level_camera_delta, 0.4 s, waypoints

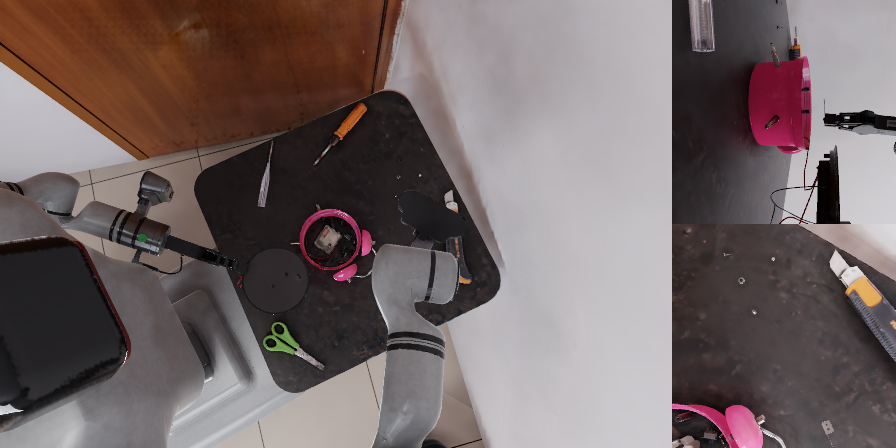R 107 837 64, 5 99 9, 85 0 -52, 10. L -172 827 70, 92 23 -31, 21 -97 -7, 2. Camera 922, -1 98 18, 100 1 0

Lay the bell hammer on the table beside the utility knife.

R536522486502479498490 L500500500500500500498
